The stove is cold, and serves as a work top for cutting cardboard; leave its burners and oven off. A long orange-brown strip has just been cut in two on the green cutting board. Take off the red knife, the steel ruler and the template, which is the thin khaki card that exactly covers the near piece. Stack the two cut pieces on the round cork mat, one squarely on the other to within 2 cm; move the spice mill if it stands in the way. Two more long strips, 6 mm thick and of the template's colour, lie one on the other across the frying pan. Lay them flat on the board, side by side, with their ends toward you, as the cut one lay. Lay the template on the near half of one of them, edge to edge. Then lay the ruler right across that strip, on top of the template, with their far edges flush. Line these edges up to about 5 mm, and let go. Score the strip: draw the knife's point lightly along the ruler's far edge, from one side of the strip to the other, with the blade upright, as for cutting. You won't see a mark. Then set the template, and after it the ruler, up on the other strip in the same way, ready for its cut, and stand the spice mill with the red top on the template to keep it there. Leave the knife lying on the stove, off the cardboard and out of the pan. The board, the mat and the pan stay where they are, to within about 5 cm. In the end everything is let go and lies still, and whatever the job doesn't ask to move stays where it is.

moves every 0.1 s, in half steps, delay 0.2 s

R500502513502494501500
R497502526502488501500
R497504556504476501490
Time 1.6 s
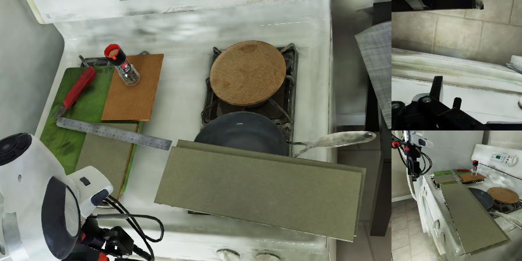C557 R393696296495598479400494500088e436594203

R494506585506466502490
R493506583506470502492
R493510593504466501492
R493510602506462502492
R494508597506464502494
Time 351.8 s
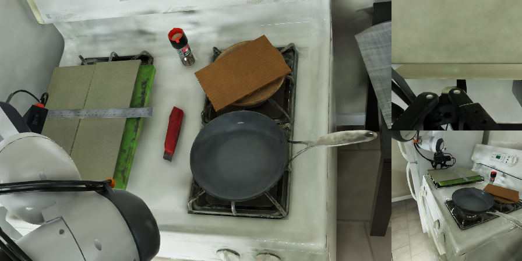C557 R315715371466593510482504402047e419628282

R505492448493498505491
R504492447493498505489
R505492445493496505500
R503494444492496504500
R502494443492496504500
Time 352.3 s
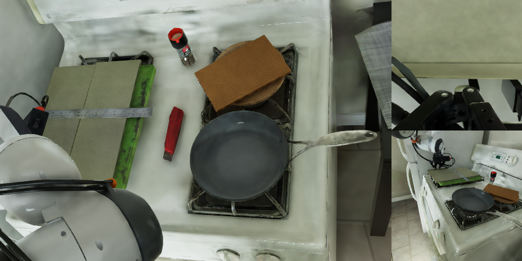C557 R315715369464593511481504402027e420626281

R502496443493496502500
R502496443493496502500
R502496446493496502500
R502496448493498502500
R503496454493498502500
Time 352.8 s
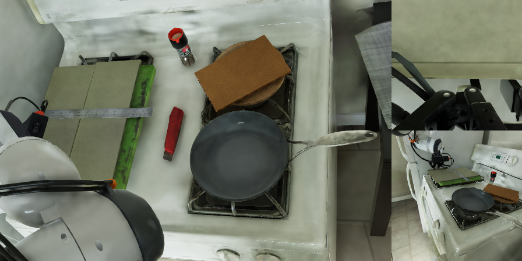C557 R314714366462592510482503402027e421624280

R503496457493498502500
R504496460493498502500
R504496460493498502500
R504496460494498501500
R504496465
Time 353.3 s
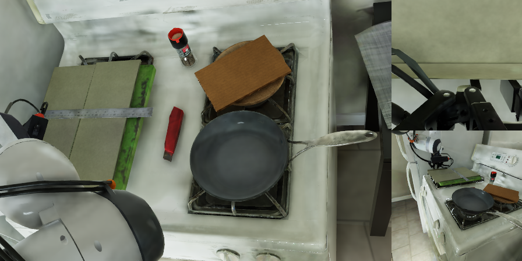C557 R314714365462592510481503402027e422623279

R507498475
R507500485
R508502493
R506504499
R506506502
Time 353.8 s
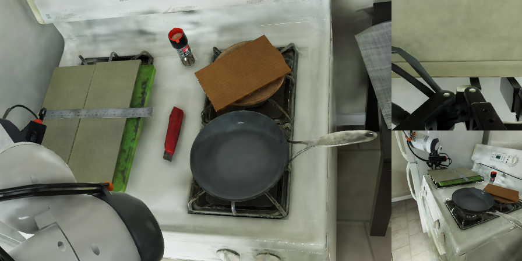C557 R314713360461592508482501402027e423621277

R506506502
R506506502
R506506502
R506506502
R506506502
R506506502
R506506502
R504506501
R506506499
R505506494
R503506490499498502500
R502506484
R504506482
R502508481
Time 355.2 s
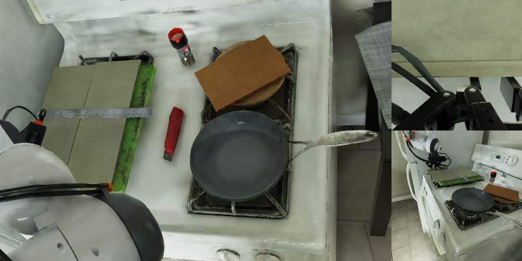C557 R314713359460591508481501402027e423620276

R502508481
R502508481500498500500
R502508481
R502508481
R503508480499498502500
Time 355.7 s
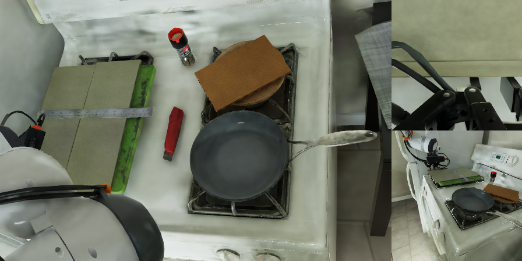C557 R313713356460591508482501402027e424618275

R503508480
R503508480
R503508480500498500500
R503508480
R502508478500498500500
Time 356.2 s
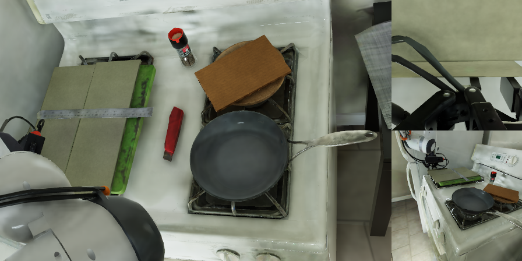C557 R313713352458591508482501402027e424617274

R502508478
R503508480499500502500
R503508480
R503508480
R503508480
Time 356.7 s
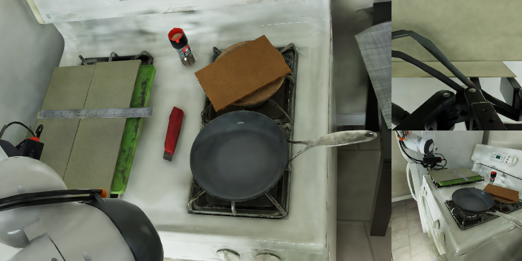C557 R312713349457590509482501402027e425615272

R504510482500498500500
R504510485
R505510491
R505508494
R505508494
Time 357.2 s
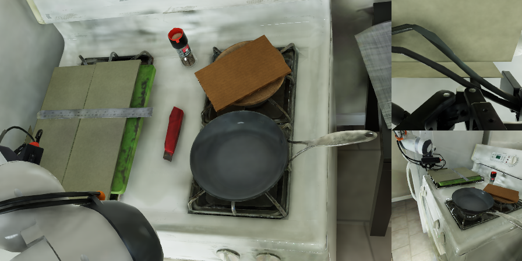C557 R312713347456589509482502402027e425614271

R505508494
R505508494
R505508494
R504508495
R504508495
R504508495
R504508495
R504508495
R504508495
R504508495
R505508494500494497500
R505508494502488497500
R506510492510476497500
R509510492515464497500
R511510493521456496500
R511512496524450496500
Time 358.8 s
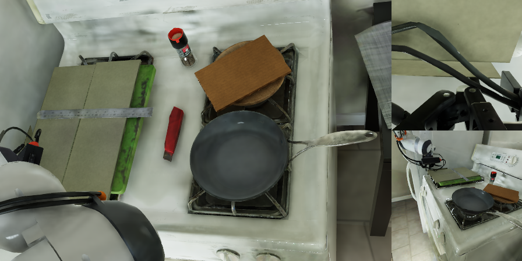C557 R312713346455589509492506400027e426614271

R511512499527448495500
R512514501527446495500
R511516506527446495500
R509516507527446495500
R508516509525448497495
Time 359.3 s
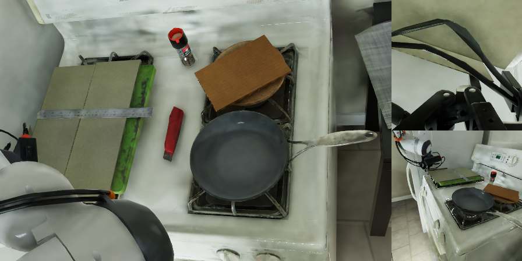C557 R313713344455589509519520404027e429614271

R509516512525450497495
R507516511521458499500
R507516511516466500500
R507516511510478500500
R506516512506486499500
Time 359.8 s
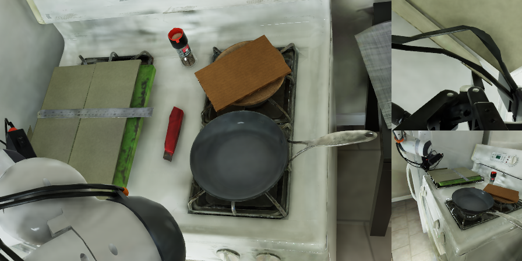C557 R314713343454588509544532416023e432615273

R503514512504490498500
R503514512503492500500
R503514512503492500500
R503514512503494500500
R503514512503494500500
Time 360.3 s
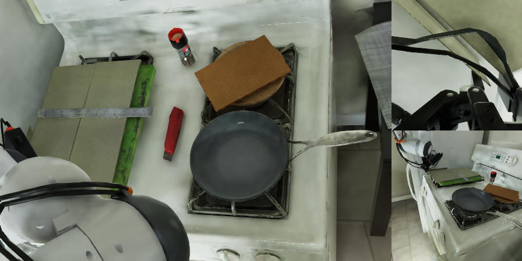C557 R314713343454588509547533418023e433615273

R503514512503494500500
R503514512503494500500
R503514512
R503514512
R503514512
R503514512
R503514512503494500500
R504514514503492500500
R503514515506490499500
R503514515506486499500
R502514517507484501495
R501514518507484501495
R502514520508482499495
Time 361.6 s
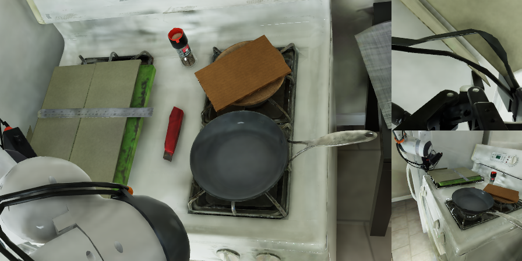C557 R314713343454588509550535421022e433615273

R504516518508480499500
R504516518511474499500
R505516519514470498500
R505516519517462498500
R505516519520458498500
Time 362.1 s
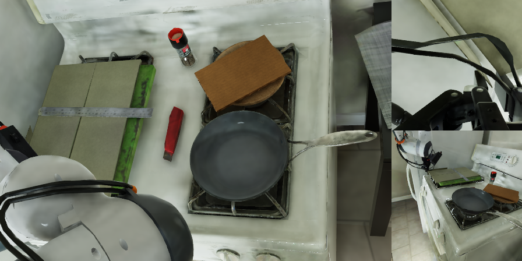C557 R314713344453588510558539429017e434616274

R504516521522454497495
R505514522524452499495
R504514521525450497494
R507516521525450497500
R507516521525450497500
